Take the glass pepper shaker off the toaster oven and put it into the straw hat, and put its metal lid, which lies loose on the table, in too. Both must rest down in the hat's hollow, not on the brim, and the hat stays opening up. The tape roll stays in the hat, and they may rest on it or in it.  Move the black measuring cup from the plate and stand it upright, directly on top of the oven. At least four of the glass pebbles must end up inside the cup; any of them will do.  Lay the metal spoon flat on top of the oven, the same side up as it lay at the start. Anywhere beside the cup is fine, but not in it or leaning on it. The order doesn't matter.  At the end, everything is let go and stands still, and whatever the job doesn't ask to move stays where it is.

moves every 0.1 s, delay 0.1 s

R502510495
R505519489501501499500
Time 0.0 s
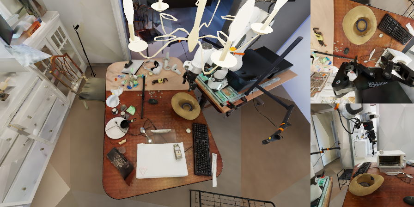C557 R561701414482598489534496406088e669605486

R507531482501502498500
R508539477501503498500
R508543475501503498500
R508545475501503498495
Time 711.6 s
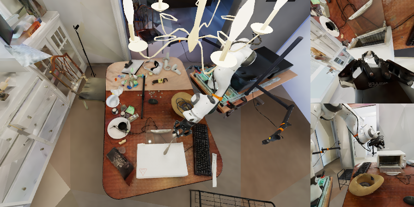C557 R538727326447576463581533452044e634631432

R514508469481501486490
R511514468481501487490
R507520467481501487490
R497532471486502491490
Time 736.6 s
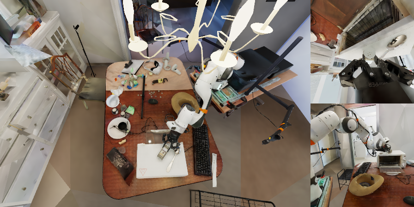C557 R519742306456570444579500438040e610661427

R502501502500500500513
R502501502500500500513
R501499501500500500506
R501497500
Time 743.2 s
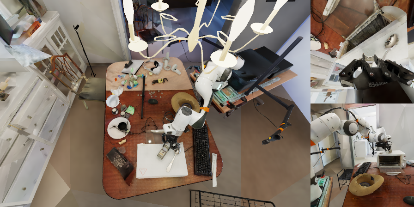C557 R520741308468587461579501438040e609663427

R481491533497505502490
R477498540497506502490
R482502536497505502490
R483504536497505502490
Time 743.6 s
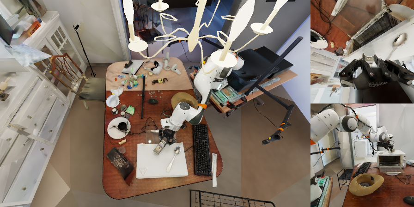C557 R513739316464585460576502436040e608658430

R485504535497505502490
R488501529497504501490
R486501531497504501490
R484501533497504502490
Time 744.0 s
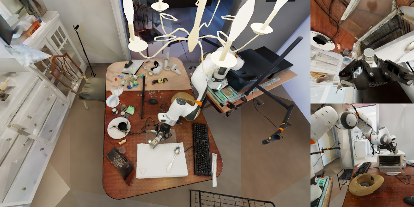C557 R507742327460583460574502432040e606654435

R486500528497504502490
R484502530497504502490
R482503531497504502490
R485502526497503502490
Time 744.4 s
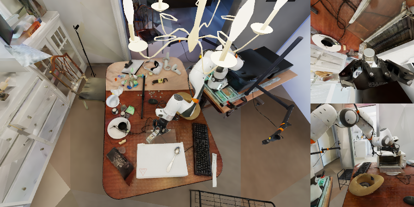C557 R501744337457581460571503429040e604652439

R482504528497503503490
R481505529497503503490
R483504524497502503490
R481505526497502503490
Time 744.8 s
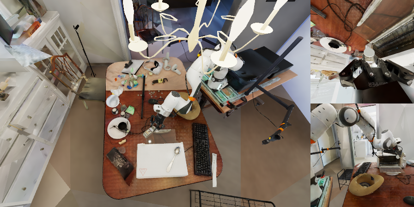C557 R495747347453578460567502426040e602652442

R479507527496503503490
R482506522497502503490
R480509523496502503490
R477512523496503504490
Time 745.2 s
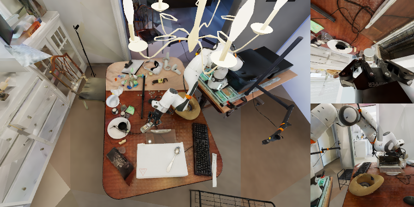C557 R488750359449576460564503423039e599652446

R479511518496502503490
R477515519496502503490
R474516520495502504490
R477514516495502504490
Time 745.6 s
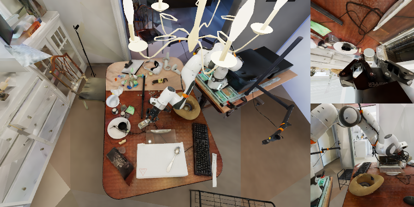C557 R483754368445574461561503421039e596654449

R475516518495502504490
R473517519495503504490
R475514514495502503490
R472514516495502504490
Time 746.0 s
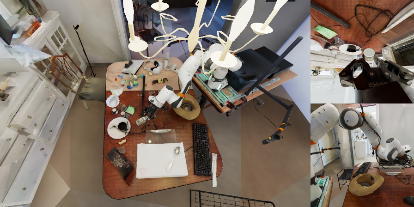C557 R478758376442572461559503419039e593658452

R469515517494503505490
R470512514495503505490
R468515516495503505490
R466517517494503505490
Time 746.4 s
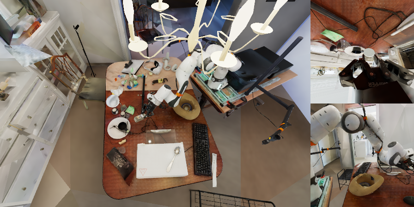C557 R473763385439569461556503417039e589663456

R469514513494502505490
R466518515494503505490
R464522516494503505490
R469517508495503505490
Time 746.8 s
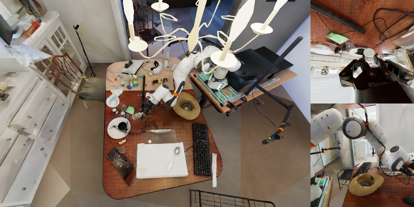C557 R467769392436567461553502415039e586669460

R469522504495502505490
R470523500496501504490
R473519497496501503490
R474520497497501503490
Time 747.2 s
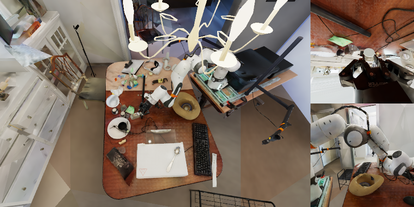C557 R462775395435565461552501415039e584679462

R475519498498501502490
R477518497
R479514497498501502490
R480512498498502502490
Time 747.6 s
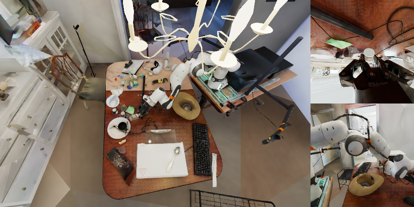C557 R459781394434564460552501415039e583688462

R482511500498502502490
R483510500
R484510499
R485510498
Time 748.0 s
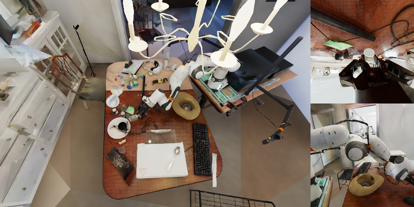C557 R457784394434563460552501415039e584694462

R486509499
R487506501
R488504502
R489502502
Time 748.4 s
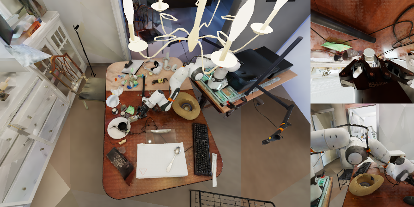C557 R456786393434563460552501415039e585699462

R490501502
R491501502
R492501502
R491499502
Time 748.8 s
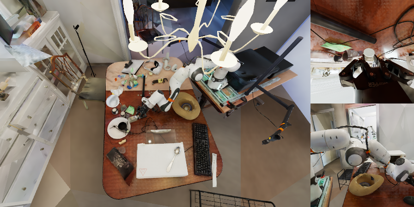C557 R456788393434564460552500415039e585701461

R490494503
R489490503
R491489502
R495492501
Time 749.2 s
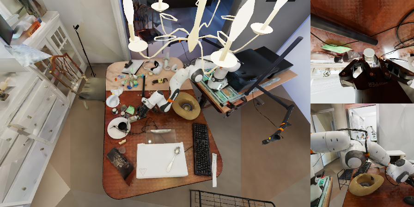C557 R454788393433563460551500414039e586704461

R498496500
hold
R502501499
R502501500
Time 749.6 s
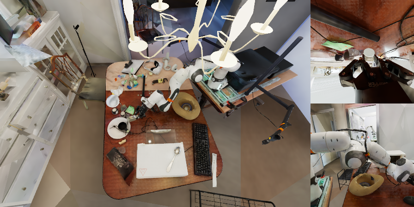C557 R453786393432562460551500414039e586704461

R502501500
R502501500
R502501500
R502501500
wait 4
R500498500
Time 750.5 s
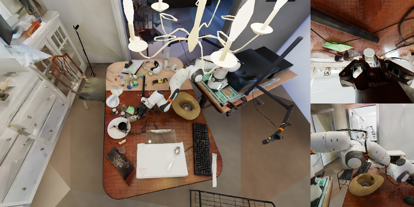C557 R453787393433562460551500414039e586704461

R500498500
R500498500
R498501499500499500490
R496504499
R495506499
R494510501
R493513503500500500490
R493512504
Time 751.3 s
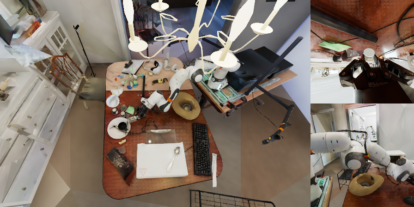C557 R453788392434563459553500415039e586706461

R493512506
R493512507
R494510507
R494507507
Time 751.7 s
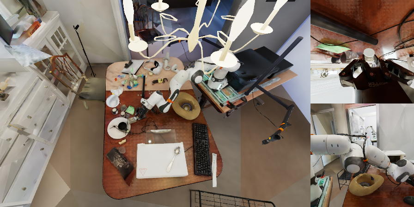C557 R453790391435563458554500416039e588710461

R495505506
R495504505
R496503504
R496503504
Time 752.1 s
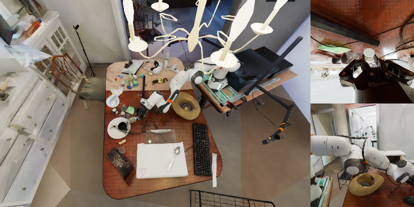C557 R453791392434563459553500415039e589712460

R496501504
R494498505
R495498505
R496498505
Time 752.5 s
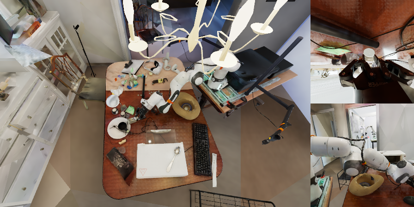C557 R453792392434563459553500415039e590714460

R497498504
R498498503
R499498501
R499498500
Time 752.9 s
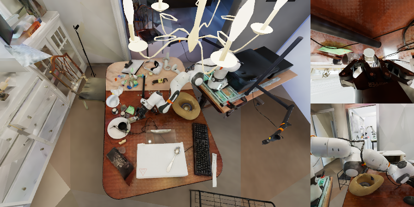C557 R452792393433563459552500415040e590716459

hold
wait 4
R500499500500500500518
R500499500500500500518
R500499500500500500518
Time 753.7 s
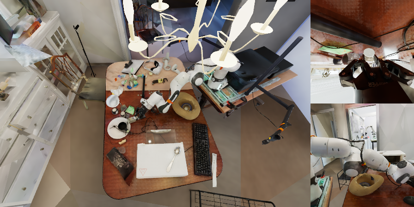C557 R452792393433563460552500415040e590716459

R500499500500500500517
R500500500500500500508
R501501499
hold
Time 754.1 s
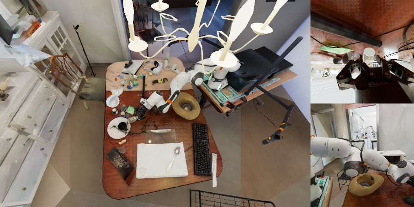C557 R452791393433562460552501415058e590716459

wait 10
R503496502
R505491503
R507484504
R508479506
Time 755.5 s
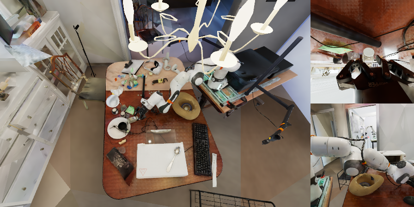C557 R452791393432562460552502415058e589713460

R510472508
R512467509499500497500
R516462507499500496500
R520459504499500496500
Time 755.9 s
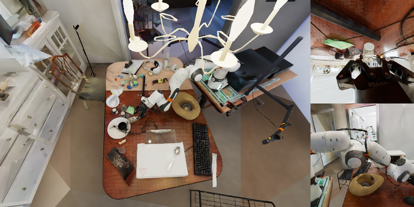C557 R453784394431561460552502415058e585701462

R529462493500498496500
R538467483500497496500
R538476480500497495500
R541480475500496496500
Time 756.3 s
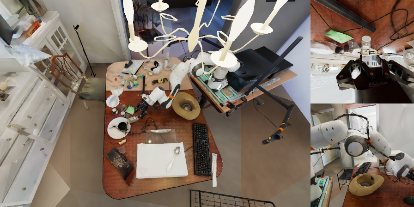C557 R457774392433561458554502416058e583686463

R542480473500496496500
R544479470500496497500
R535483477500497497500
R535481476500497497500
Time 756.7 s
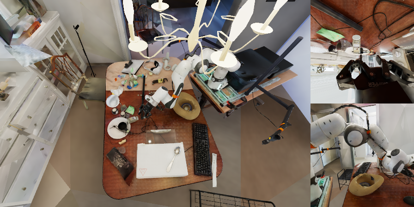C557 R467770385436563456558502419058e585675460

R536480474500496497500
R539478471500496498500
R532481476500497498500
R534480474500497498500
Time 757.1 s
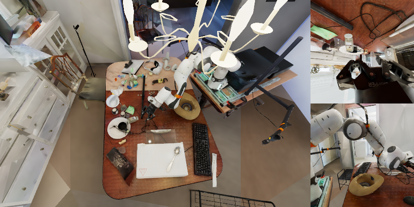C557 R475766378440565453562502422058e587668458

R536479472500497498500
R539477469500496498500
R532481474500497498500
R534480473500497498500
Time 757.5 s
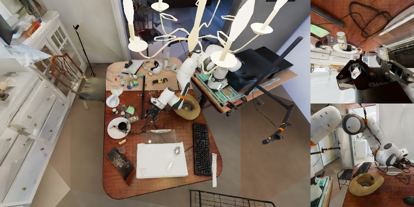C557 R483762370442566452566502425058e590662454

R535480473500497498500
R539478470500496498500
R532481475500497498500
R534480473500497498500
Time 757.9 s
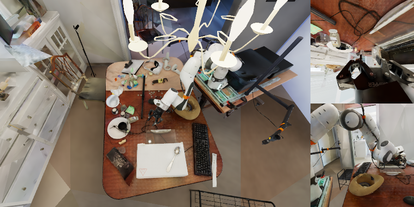C557 R491758363445566450569502427058e594657451

R535480472500496498500
R539479468501495498500
R533483474500497498500
R534482473501497497500
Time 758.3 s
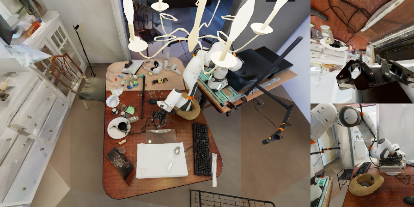C557 R499753356447566447572502431058e597652448

R536482472501496497500
R539480469501495497500
R533483475501497497500
R535482473501497497500
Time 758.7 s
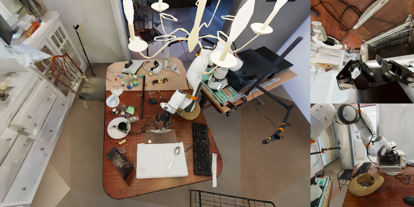C557 R507749348450567445575502434058e601648446

R537481471501496497500
R540480468502495497500
R533483474501496497500
R535482473501497497500
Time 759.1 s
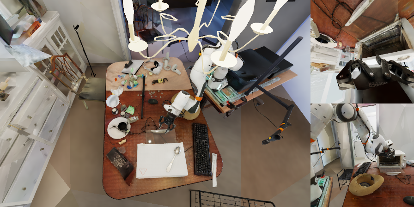C557 R516745341453568444578502437058e605644444

R536482472501496497500
R541480468501495497500
R534483474501496497500
R536482473501496497500
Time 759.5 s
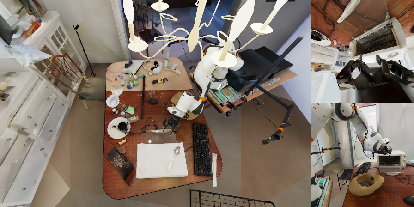C557 R525741333457569442581502441058e610641441

R537482471501496497500
R541480468501496497500
R535483473501497497500
R536483472501496497500
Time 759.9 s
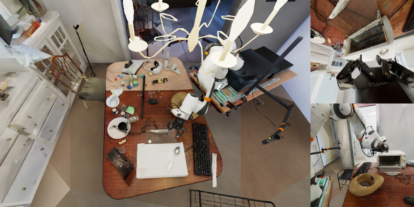C557 R532737326459570441583502444058e613639440

R535483472501496498500
R534483471501496498500
R528486476501497498500
R522494476501498498500
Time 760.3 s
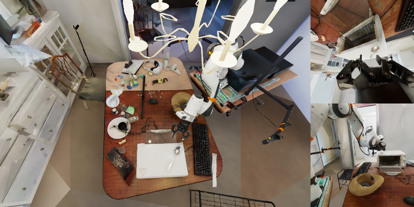C557 R540734320462571440585502448058e617637438

R516500476
R512503475
R510504475
R507506476
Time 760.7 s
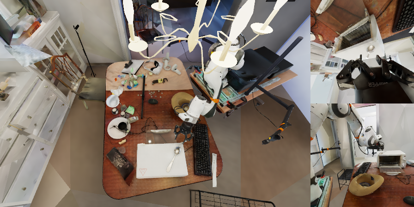C557 R544734317463572441586502449058e619637436

R505508477
R503509479
R502509479
R502508479
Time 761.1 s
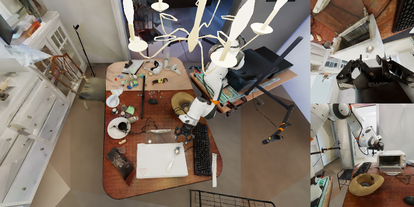C557 R544736315463572441586502449058e619639434

R503508479
R504505480
R505502481
R505500482
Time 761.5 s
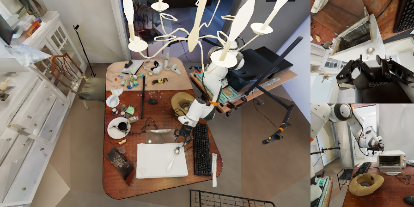C557 R543739314464572442586502449058e618641433

R505498483
R505499486
R503500491
R501501496
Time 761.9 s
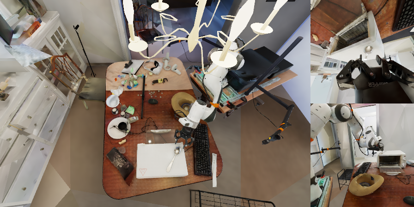C557 R544738310464572441586501449058e618642431

hold
hold
hold
R500500502
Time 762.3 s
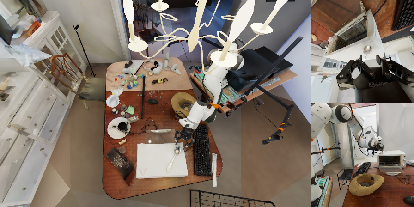C557 R544739309464572440586501449058e618643431

R500499502
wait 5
R500505498
R498510494
R496515491
R495518488
R495516487
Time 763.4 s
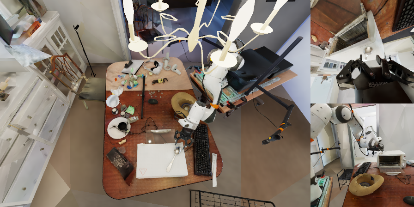C557 R544741309464572441586500449058e618644430

R495515487
R496512487
R496511488
R497508489
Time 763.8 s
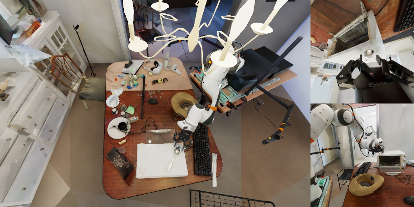C557 R542745307465573441586500448058e617649428

R497509490
R497509490
R498509491
R499507492
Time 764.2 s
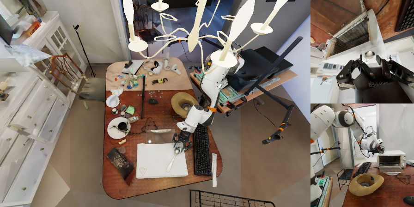C557 R542747306465572441586500448058e616651428

R499505493
R499503493
R500501494
R500501494
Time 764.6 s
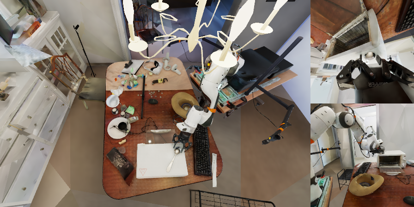C557 R542748306465572441586500448058e616652427

R500502495
R500502495
R499502497
R499502499
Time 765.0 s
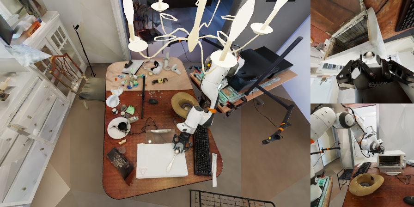C557 R542748305465572440586500449058e616653427

hold
hold
hold
hold
R500500501500499500460
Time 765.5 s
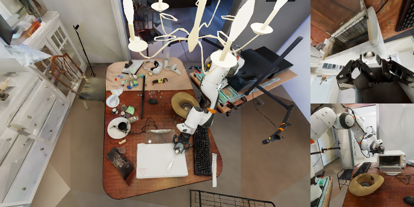C557 R542748304464572440586500449058e616653426

R500500501500499500460
R500501501500499500460
R501502502500500499460
R501502502500500499460
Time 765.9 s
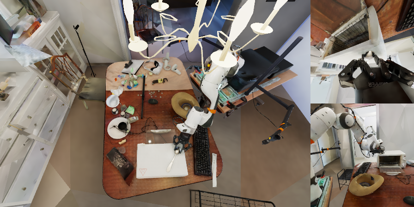C557 R541747304464572440586501449044e616653426

R501502502500500499460
R501502502
R501502502
R501502502
